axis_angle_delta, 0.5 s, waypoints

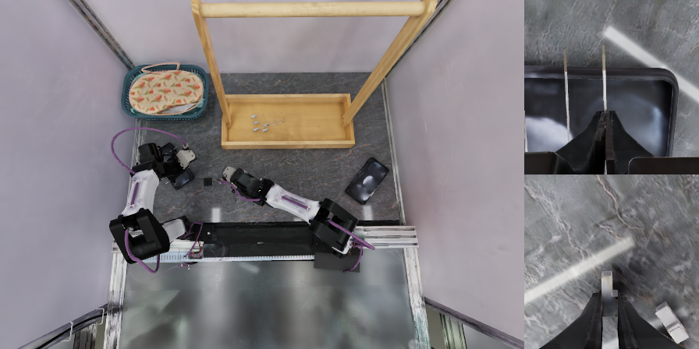R 190 88 23, 19 46 -87, 93 -37 1, 8. L 244 357 40, 37 -34 -86, -73 -68 -5, 0. Camera 47 10 1004, 21 2 -98, 9 -100 0

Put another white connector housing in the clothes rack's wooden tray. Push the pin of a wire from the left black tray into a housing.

right position: 3.5 -3.2 7.8; rotation: 0.21 -0.44 0.87 38.4; gripper: 0.0
left position: -2.2 -10.5 6.6; rotation: -0.76 0.04 0.65 10.6; gripper: 0.0
